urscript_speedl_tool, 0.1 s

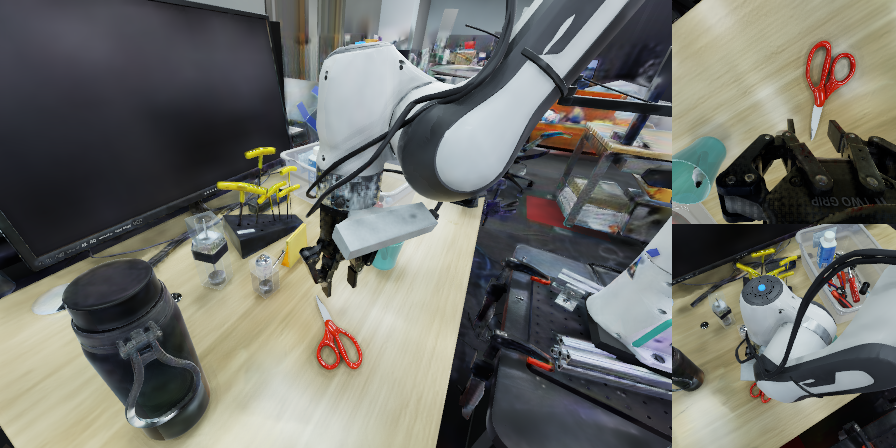R 26 342 334, 1 100 -1, -88 1 -48, 46. Camera 420, 3 54 84, 100 -6 0

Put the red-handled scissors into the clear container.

speedl(in_tool([0.026, 0.021, 0.032, 0.00, 0.00, 0.00]), a=5)
rq_move(121)
